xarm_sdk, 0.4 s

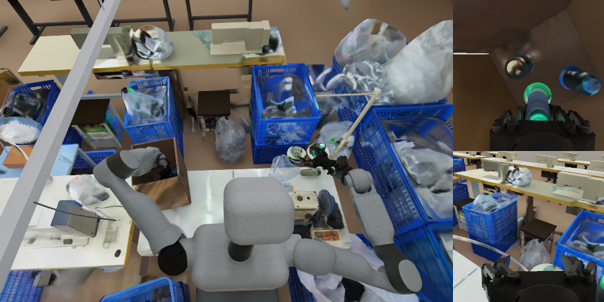R 496 -362 373, 75 48 -46, 56 -83 5, 87. L 444 365 164, -4 -6 -100, 95 -30 -2, 38. Camera -141 22 1421, 53 1 -85, -2 -100 -3
right.set_servo_cartesian([495.9, -362.2, 372.6, 173.5, -62.3, 39.9])
right.set_gripper_position(826)
left.set_servo_cartesian([444.3, 365.5, 163.5, -179.0, 3.8, 72.8])
left.set_gripper_position(361)

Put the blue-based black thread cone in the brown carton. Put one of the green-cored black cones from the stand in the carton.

right.set_servo_cartesian([500.9, -408.1, 345.1, 176.1, -61.7, 30.2])
right.set_gripper_position(834)
left.set_servo_cartesian([442.5, 364.6, 133.2, -178.8, 3.6, 72.7])
left.set_gripper_position(0)
